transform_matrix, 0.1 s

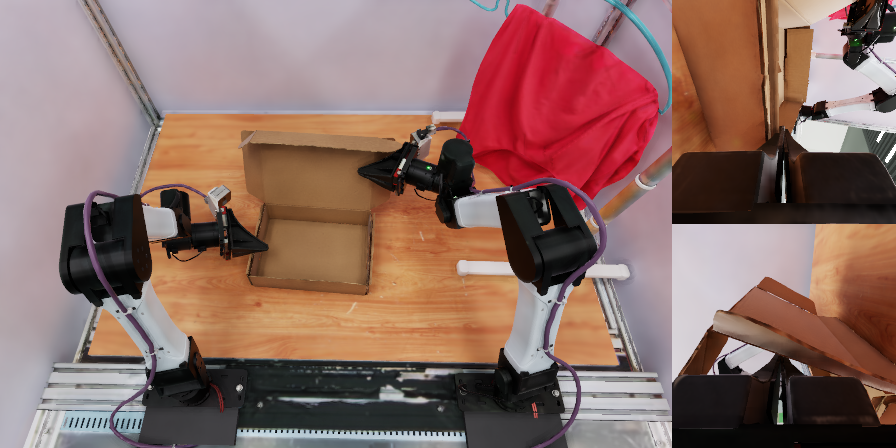R 419 -29 171, 43 90 -5, 3 -7 -100, 0. L 289 197 69, 25 -94 -25, -1 -26 96, 0. Camera -117 12 855, 51 2 -86, 2 -100 -2
right matrix: 0.902 0.032 0.430 0.419 -0.427 -0.069 0.902 -0.029 0.058 -0.997 -0.049 0.171; gripper: 0.000
left matrix: 0.969 -0.009 0.248 0.289 0.237 -0.264 -0.935 0.197 0.074 0.964 -0.254 0.069; gripper: 0.000

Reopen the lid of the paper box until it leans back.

right matrix: 0.897 -0.043 0.439 0.431 -0.441 -0.099 0.892 -0.031 0.005 -0.994 -0.108 0.144
left matrix: 0.965 -0.025 0.259 0.292 0.238 -0.321 -0.917 0.200 0.106 0.947 -0.304 0.057
